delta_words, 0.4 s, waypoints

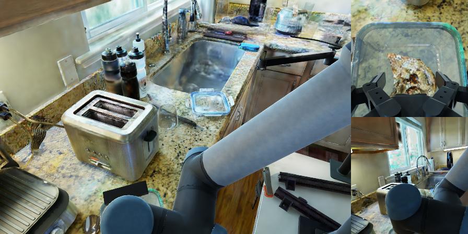R -100 590 284, -10 91 41, 95 -3 30, 85. Camera 628, 0 63 78, 100 0 0

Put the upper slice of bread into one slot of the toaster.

R right 1 down 4 away 1 tipaway 0 open 1
